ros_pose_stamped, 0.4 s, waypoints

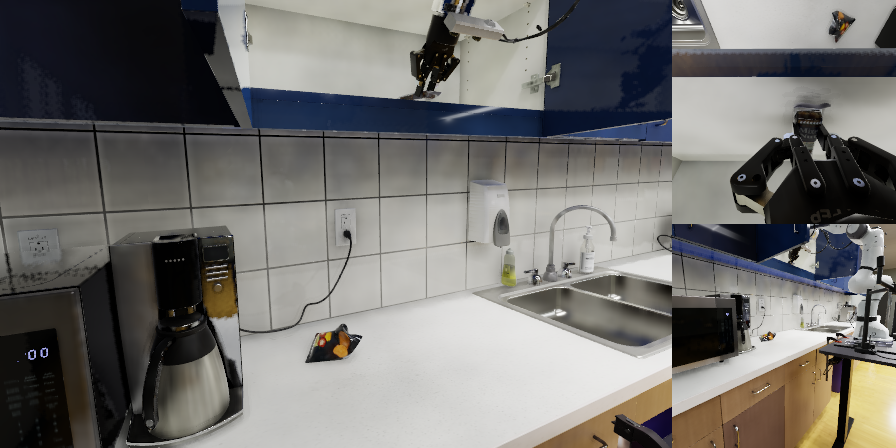R 670 -85 684, 53 0 -85, -2 100 -1, 28. Camera -42 468 465, 91 -38 -13, -39 -92 -3
pose: {position: {x: 0.6703, y: -0.0849, z: 0.6843}, orientation: {x: -0.013, y: 0.961, z: -0.003, w: 0.276}}
gripper: {position: 0.0282}

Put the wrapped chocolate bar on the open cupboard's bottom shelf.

pose: {position: {x: 0.6910, y: -0.0838, z: 0.6825}, orientation: {x: -0.001, y: 0.961, z: -0.001, w: 0.276}}
gripper: {position: 0.0000}
